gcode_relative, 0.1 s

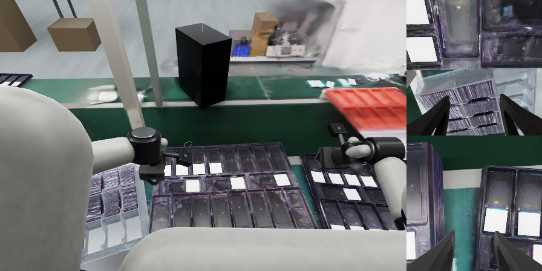R 491 -373 90, 52 1 -85, 1 -100 -1, 41. L 401 199 115, 0 9 -100, -100 -8 -1, 52. Base. Camera 62 56 656, 69 -1 -73, 1 -100 2

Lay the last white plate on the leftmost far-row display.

M2
